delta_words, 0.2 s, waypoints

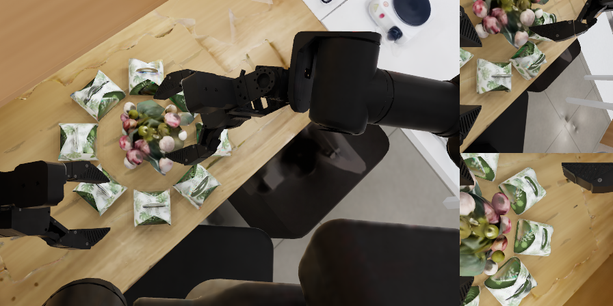R 72 728 182, -56 82 -13, -22 1 98, 100. L -20 684 41, 67 74 4, 7 0 -100, 70. Camera 841, 26 95 19, 96 -27 0

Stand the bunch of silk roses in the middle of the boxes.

R right 23 up 44 away 8 tipaway 0 close 1 L right 0 tipaway 0 open 1
